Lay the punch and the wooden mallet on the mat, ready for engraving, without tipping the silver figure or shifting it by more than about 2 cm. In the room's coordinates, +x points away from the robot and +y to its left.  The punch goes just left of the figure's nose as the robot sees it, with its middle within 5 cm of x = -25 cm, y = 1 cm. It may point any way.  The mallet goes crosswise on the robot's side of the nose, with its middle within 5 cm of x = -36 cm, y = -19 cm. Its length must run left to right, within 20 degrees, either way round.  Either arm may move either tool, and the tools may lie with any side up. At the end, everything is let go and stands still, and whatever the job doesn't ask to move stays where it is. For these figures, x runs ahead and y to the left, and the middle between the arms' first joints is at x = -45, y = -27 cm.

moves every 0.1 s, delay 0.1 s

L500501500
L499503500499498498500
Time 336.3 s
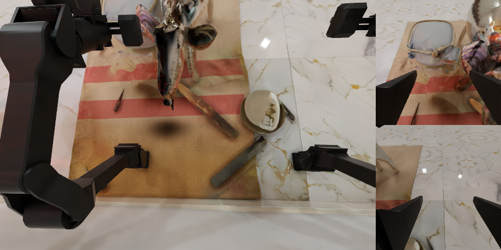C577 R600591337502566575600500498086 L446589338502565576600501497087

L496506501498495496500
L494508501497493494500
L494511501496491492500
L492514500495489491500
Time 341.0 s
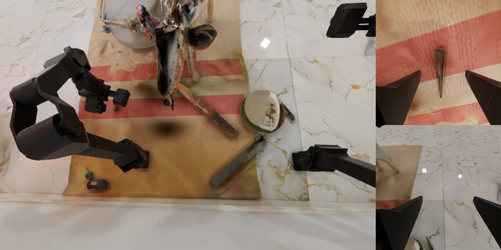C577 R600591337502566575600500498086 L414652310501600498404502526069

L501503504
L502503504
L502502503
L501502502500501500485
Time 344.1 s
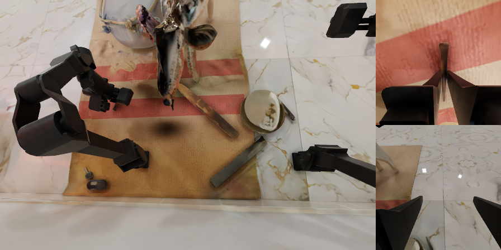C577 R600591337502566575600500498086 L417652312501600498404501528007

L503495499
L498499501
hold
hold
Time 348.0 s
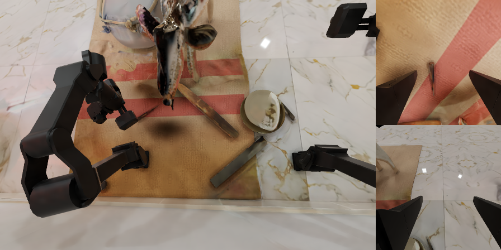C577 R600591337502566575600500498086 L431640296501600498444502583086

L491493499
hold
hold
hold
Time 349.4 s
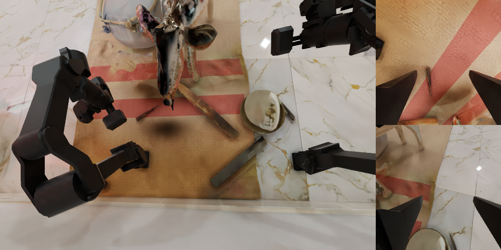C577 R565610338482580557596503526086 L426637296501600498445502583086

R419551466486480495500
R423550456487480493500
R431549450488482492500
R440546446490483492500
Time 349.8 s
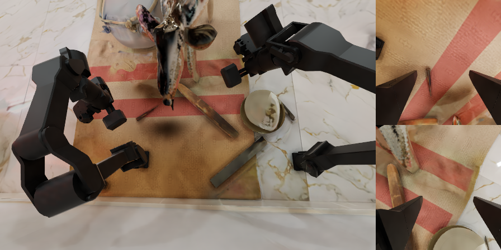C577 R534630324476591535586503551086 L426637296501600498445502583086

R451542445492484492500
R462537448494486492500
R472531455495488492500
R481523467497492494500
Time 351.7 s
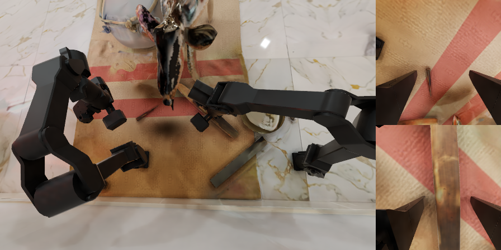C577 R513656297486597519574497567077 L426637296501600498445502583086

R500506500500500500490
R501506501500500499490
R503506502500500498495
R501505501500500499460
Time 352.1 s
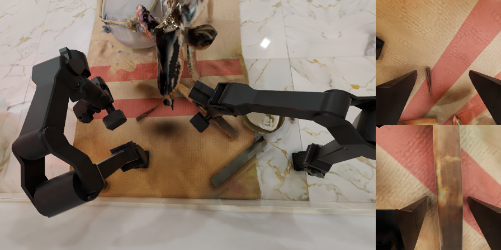C577 R512656297484597519573499568062 L426637296501600498445502583086

R503504502500501499460
R504502504502502499460
R502499504502501499467
R504501501500501498468
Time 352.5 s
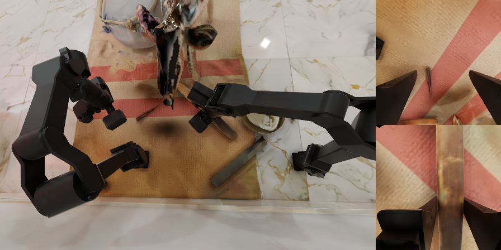C577 R511656296483597519573500568033 L426637296501600498445502583086

R503501502500501499468
R503489497500496499490
R503475491500492499490
R501480493501494499490
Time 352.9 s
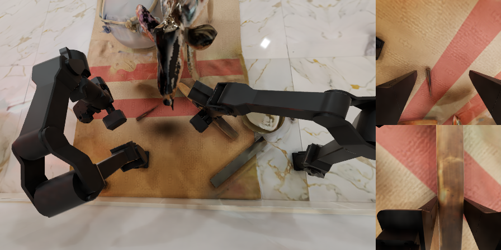C577 R513654296485597518572498569033 L426637296501600498445502583086

R499492498
hold
hold
hold
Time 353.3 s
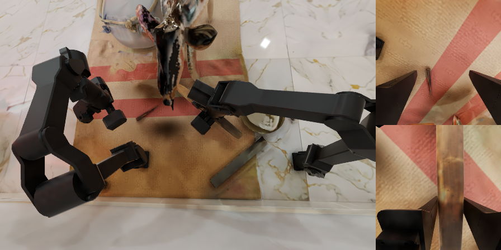C577 R513651295485597518569497573033 L426637296501600498445502583086

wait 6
R499500496499497500490
R496502488499489500490
R492505476499479500490
R489507465499471499490
R488507460500467500490
R490507459500467501490
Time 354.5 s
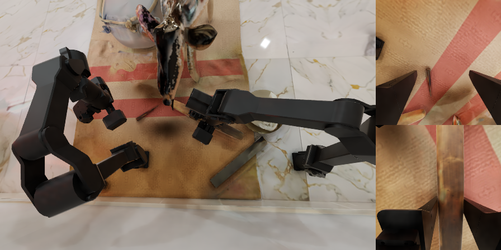C577 R510652285481597511544499590033 L426637296501600498445502583086

R493507462500469501490
R495505469500474501490
R497503480500484501490
R499501491500493500490
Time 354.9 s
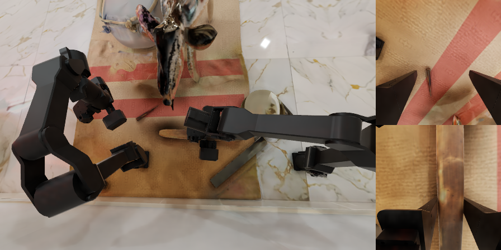C577 R507655272476597501506500600033 L426637296501600498445502583086

hold
hold
hold
hold
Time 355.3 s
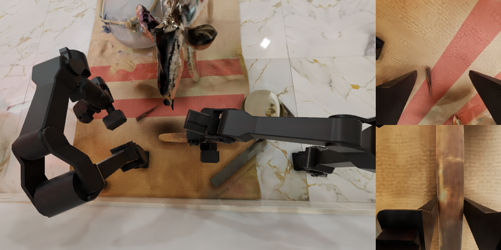C577 R507655271476597500503501600033 L426637296501600498445502583086

R500502500
R500504500
R501506500
R501507499
R501506499
R501506500
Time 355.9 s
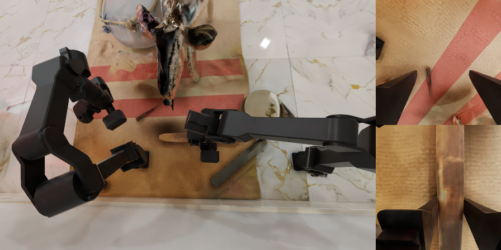C577 R507656271476597500503500600033 L426637296501600498445502583086

R501505499
R501505499
R501505499500500499522
R502505499500500499522
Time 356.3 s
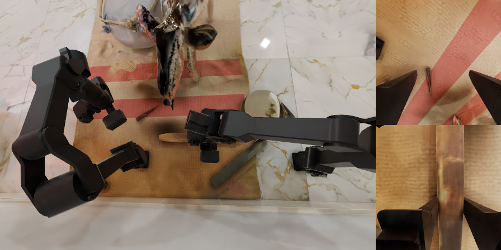C577 R507656271475597501503500600033 L426637296501600498445502583086

R502504499499500499521
R501504500
R501505502
R502505502
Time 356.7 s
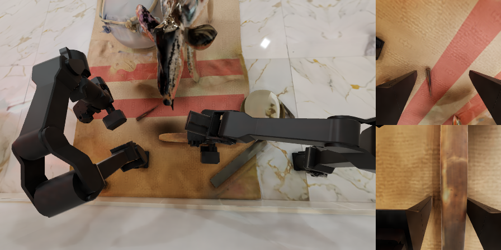C577 R506656270475597499503502600053 L426637296501600498445502583086

R502505501
R506494501501500499533
R510483501501500499533
R523471502500501499522
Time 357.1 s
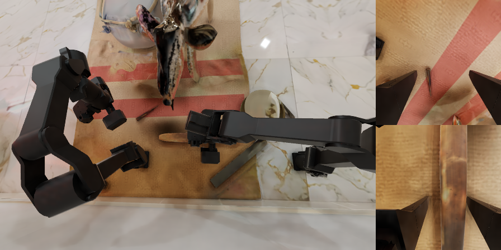C577 R507655270475597500503501600075 L426637296501600498445502583086

R533461499
R541460498
R544463498
R527479498
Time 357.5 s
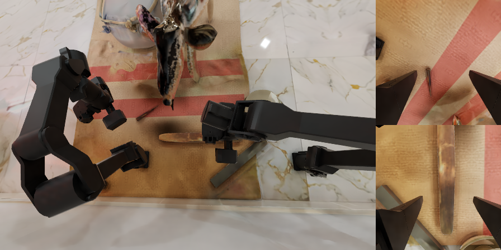C577 R520640271476597500504501600086 L426637296501600498445502583086

R509494499
hold
hold
hold
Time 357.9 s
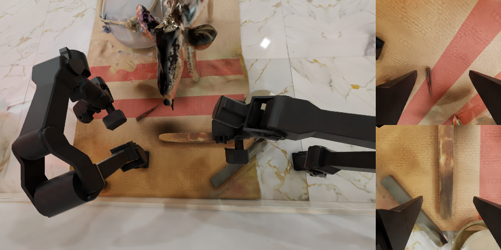C577 R525636270476597500503501600086 L426637296501600498445502583086

hold
hold
hold
hold
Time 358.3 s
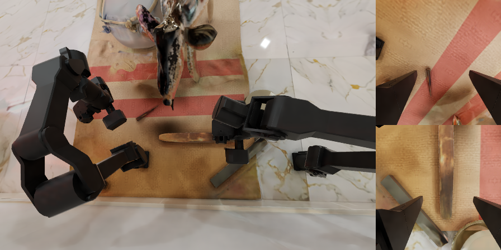C577 R525636270476597500503501600086 L426637296501600498445502583086

hold
hold
hold
hold
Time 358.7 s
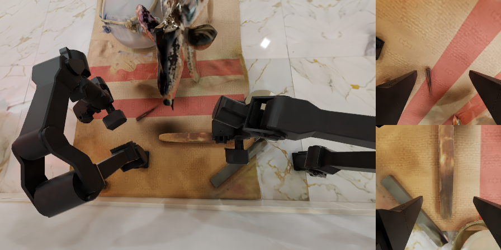C577 R525636270476597500503501600086 L426637296501600498445502583086

hold
hold
hold
hold
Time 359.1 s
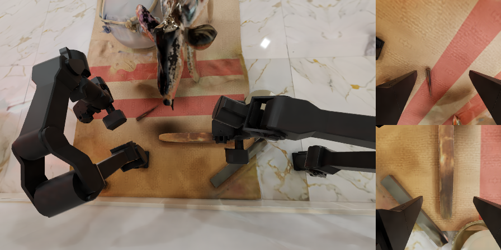C577 R525636270476597500503501600086 L426637296501600498445502583086

done
